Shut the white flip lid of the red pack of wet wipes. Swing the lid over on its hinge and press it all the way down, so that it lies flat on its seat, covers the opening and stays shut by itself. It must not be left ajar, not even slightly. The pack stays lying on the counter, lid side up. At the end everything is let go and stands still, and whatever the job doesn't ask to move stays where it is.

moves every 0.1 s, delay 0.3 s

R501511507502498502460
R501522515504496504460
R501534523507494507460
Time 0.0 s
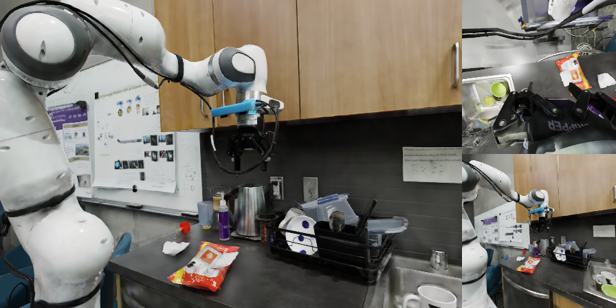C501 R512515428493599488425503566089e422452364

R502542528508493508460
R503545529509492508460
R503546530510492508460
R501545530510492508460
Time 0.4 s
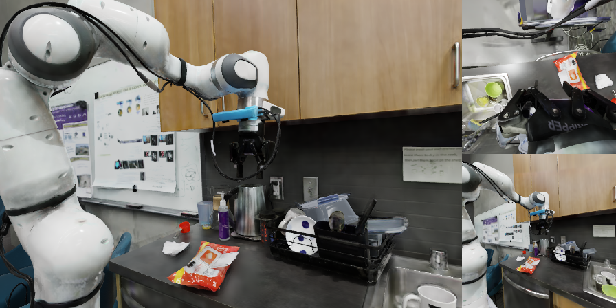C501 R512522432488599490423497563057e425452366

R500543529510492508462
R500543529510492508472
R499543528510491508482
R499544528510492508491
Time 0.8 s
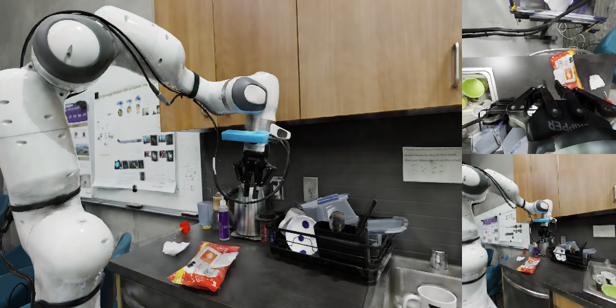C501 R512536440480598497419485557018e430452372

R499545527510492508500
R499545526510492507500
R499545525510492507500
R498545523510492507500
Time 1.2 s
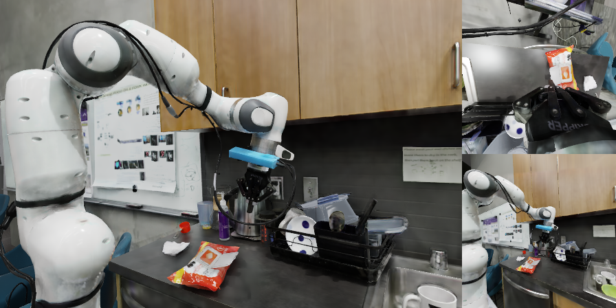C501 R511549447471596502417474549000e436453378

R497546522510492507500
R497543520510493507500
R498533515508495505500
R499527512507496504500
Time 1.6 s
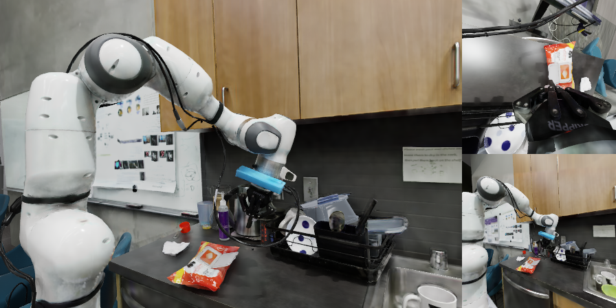C501 R510562453463592507416463539000e442456385

R499522509507496503500
R500518509506497502500
R500516508506497502500
R501515507505498502500
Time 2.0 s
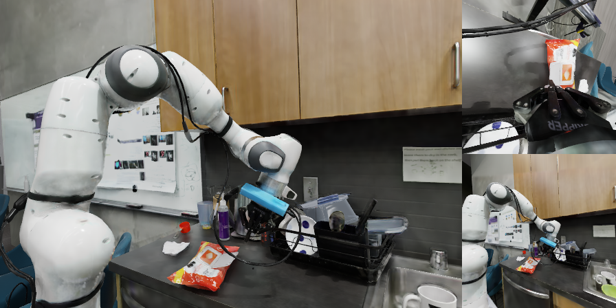C501 R508572456456589510417456533000e447459390

R501512507505498501500
R502511506505499501500
R502510507505499501500
R501509507504499501500
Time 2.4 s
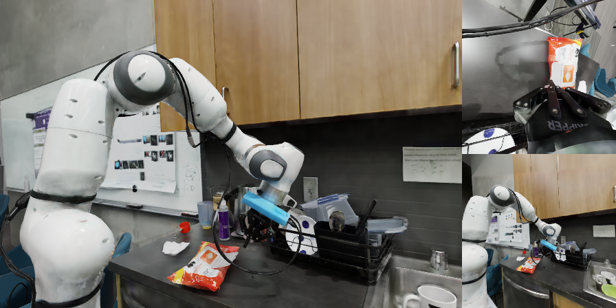C501 R507576457454588511417453529000e449460393

R501509507504499500500
R502506507504499500500
R503503507503500500500
R503501506503500499500
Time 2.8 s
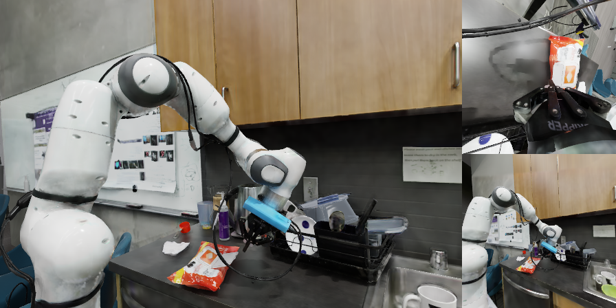C501 R507580457452587512418450527000e451461394

R503500506503500499500
R503499506503500499500
R503499506503500499500
R503499505
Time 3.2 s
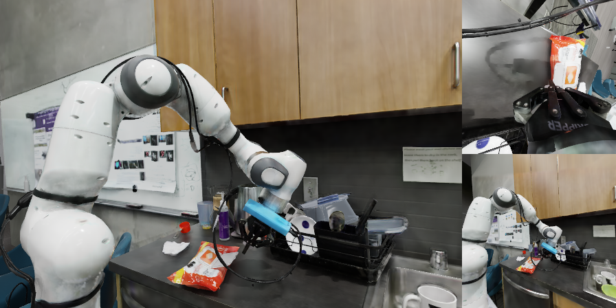C501 R507581457451587512418450527000e451462395

R502500504
R501500502
hold
hold
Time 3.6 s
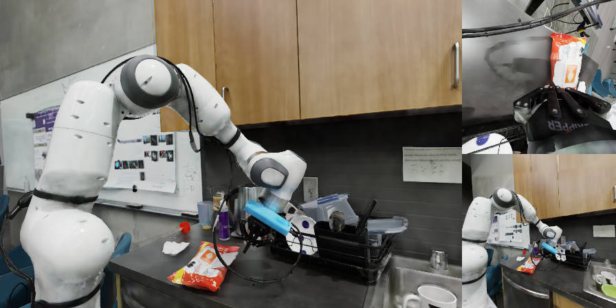C501 R507581459452587514417450525000e452462395

hold
R497510502
R493519504
R488528505
R483533504
R481531503
R481526502
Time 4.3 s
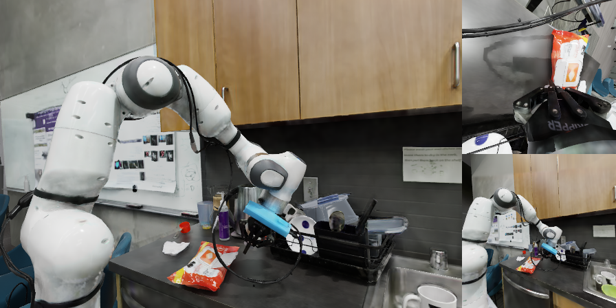C501 R507584460452587515417450525000e452463396

R481515501
R482505501
R483490501
R484478500
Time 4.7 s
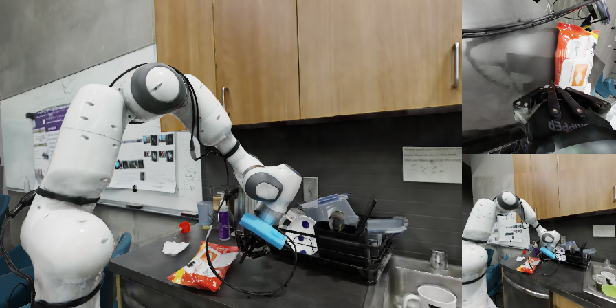C501 R503592462452586514417449525000e454464399

R481470500
R476466500
R469466499
R465469498
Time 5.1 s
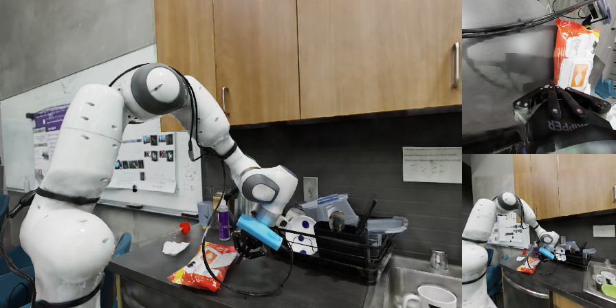C501 R501591464452587515417450524000e452463398

R462474498497501501500
R461479497497501501500
R459485497497500501500
R459490497497500501500
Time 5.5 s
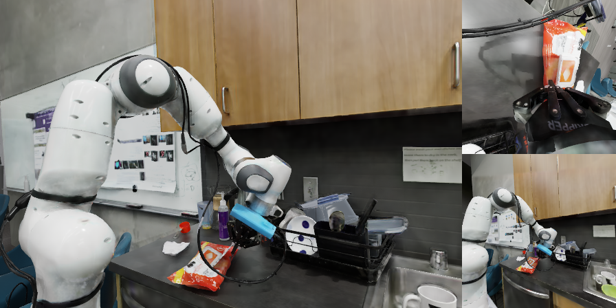C501 R496583467452586516417450524000e448460394

R459497498497501500500
R460503499497501500500
R464508499
R468511499
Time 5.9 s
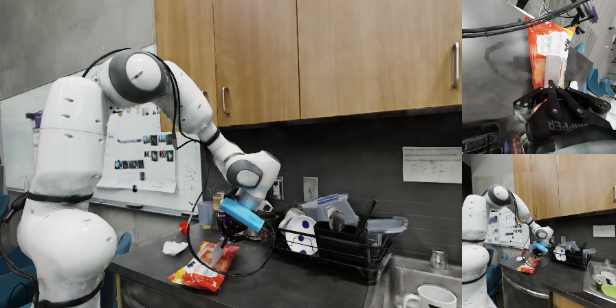C501 R487580469451586515417449523000e444458392

R473511498
R480507497
R484507496
R485508496
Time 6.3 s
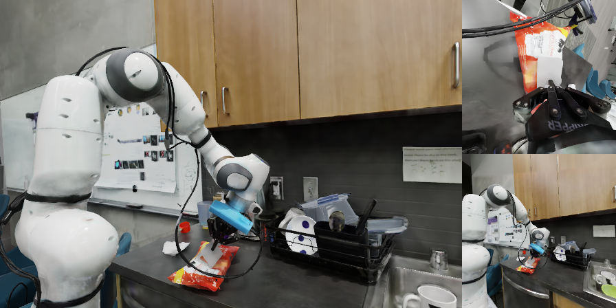C501 R480583470451586514417449523000e442457392

R484510496
R483512496
R483514496
R483516496
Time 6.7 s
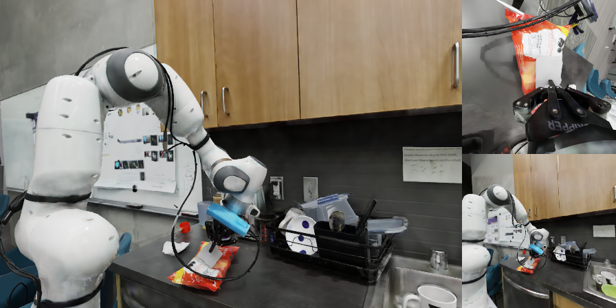C501 R478584471451586515417449524000e441457392

R485514496
R487511496
R487511496
R488511496
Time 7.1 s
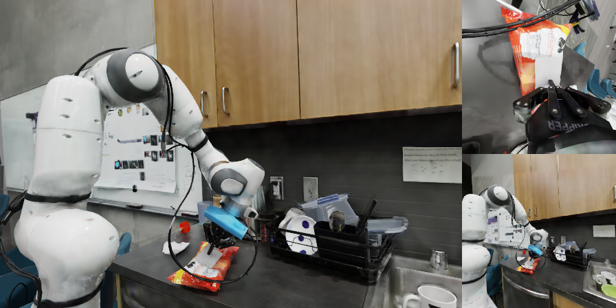C501 R477586471452586515417450524000e441457392

R487511496
R488511496
R487511496
R487511496
R488511496
R495500497
R503490499
R507474498498500500540
R511459496498500500540
R514444491498500500540
R516434485497500500540
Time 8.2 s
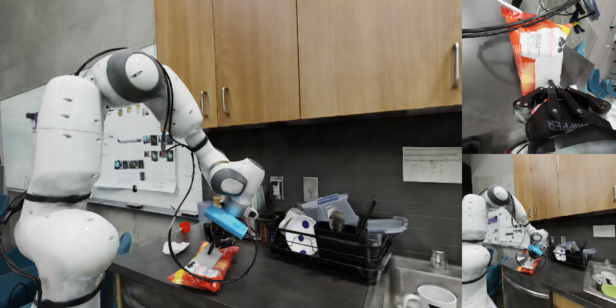C501 R478585472452586516417450524003e441457391

R515435483497500500540
R512441482496501500540
R506462484496500500540
R501480486495500500540
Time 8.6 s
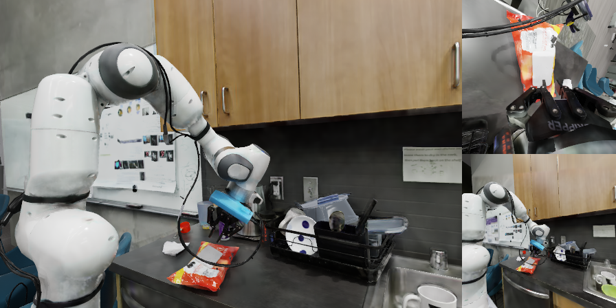C501 R483569472452586517417449523039e439456388

R498493487495500500531
R497499488494500500522
R497499488494500500513
R497499488495499500500
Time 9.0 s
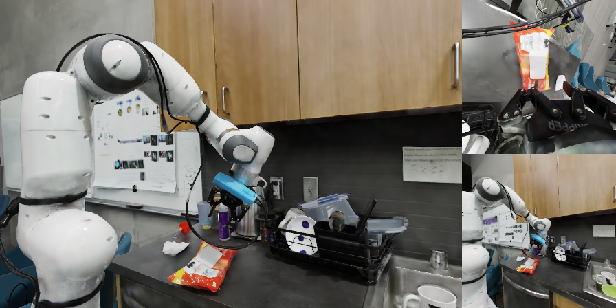C501 R485560471452586518417449523076e437454384

R498498491496500500500
R499497494
R499497497
R499497499
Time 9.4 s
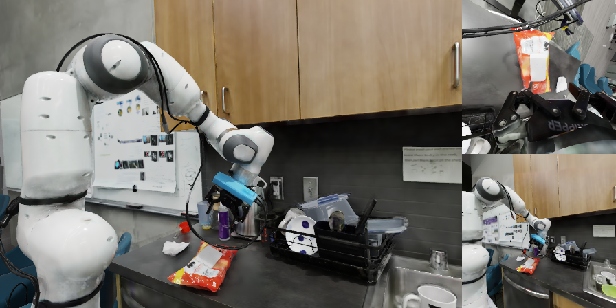C501 R485561469452586515417449525089e437454384

R499498501
R499499501
hold
hold
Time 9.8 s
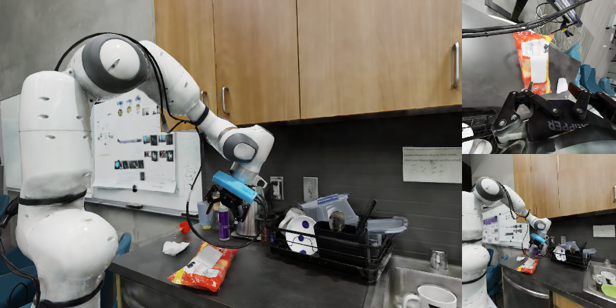C501 R485560468452586514417450526089e437454383

hold
hold
hold
hold
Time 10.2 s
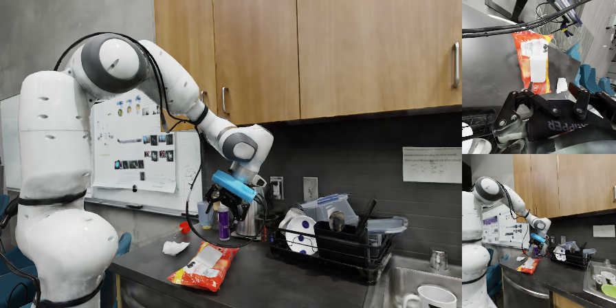C501 R485560469452587514417450526089e437454383

hold
hold
hold
hold
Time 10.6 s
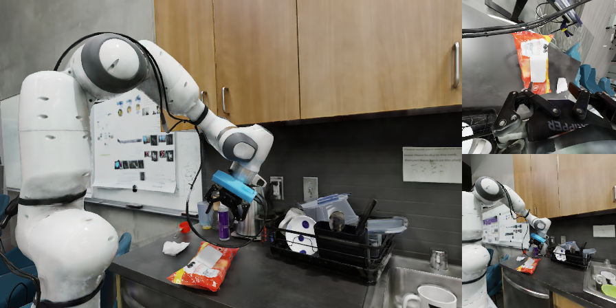C501 R485560468452587514417450526089e437454383

hold
hold
hold
hold
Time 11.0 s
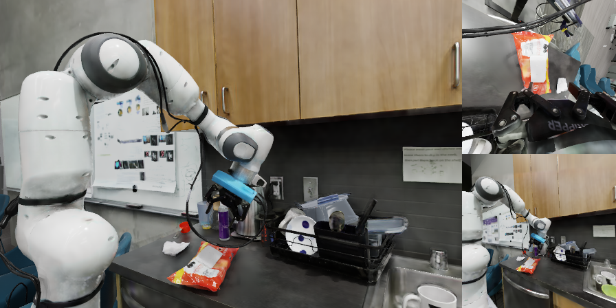C501 R485560468452587514417450526089e437454383

done
